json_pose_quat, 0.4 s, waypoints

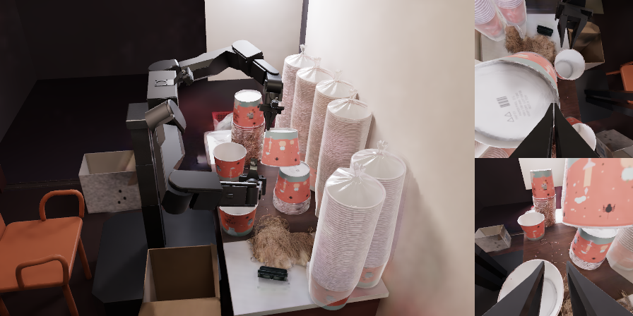R 322 -297 271, 23 92 -32, 97 -25 -3, 30. L 406 -133 396, -19 -50 -84, -98 13 14, 1. Camera 80 -1607 1277, 11 82 -56, 99 -13 0
{"right": {"position": [0.322, -0.297, 0.271], "rotation": [0.366, -0.647, -0.492, -0.454], "gripper": 0.030}, "left": {"position": [0.406, -0.133, 0.396], "rotation": [0.250, 0.649, -0.708, 0.127], "gripper": 0.001}}

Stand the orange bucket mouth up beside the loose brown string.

{"right": {"position": [0.316, -0.302, 0.304], "rotation": [0.458, -0.530, -0.416, -0.580], "gripper": 0.033}, "left": {"position": [0.321, -0.106, 0.416], "rotation": [0.392, 0.559, -0.697, 0.220], "gripper": 0.000}}
